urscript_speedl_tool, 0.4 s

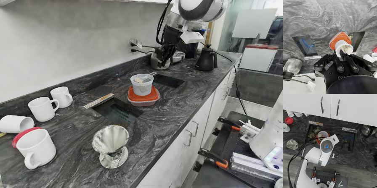R 89 205 638, -30 95 14, -68 -11 -73, 23. Camera 402, -2 50 87, 100 4 0

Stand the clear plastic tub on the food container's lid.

halt
